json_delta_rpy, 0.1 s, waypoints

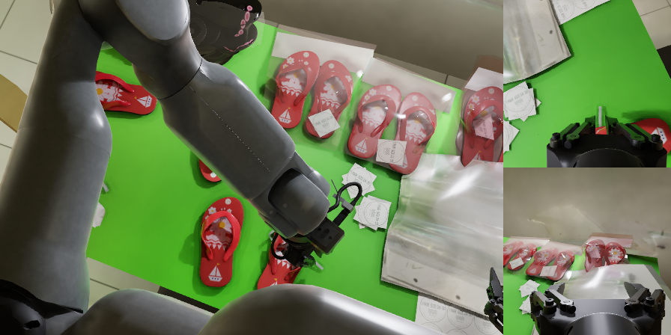R 300 -332 231, 80 22 -56, 26 -97 -1, 89. L 237 -51 44, -10 -29 -95, -94 33 0, 17. Camera 101 22 1100, 23 9 -97, 35 -94 0

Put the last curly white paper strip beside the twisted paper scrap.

{"left": {"position": {"x": -3.6, "y": -7.3, "z": -25.8}, "rotation": {"roll": 0.1, "pitch": 0.2, "yaw": 0.5}, "grip": 0.21}}
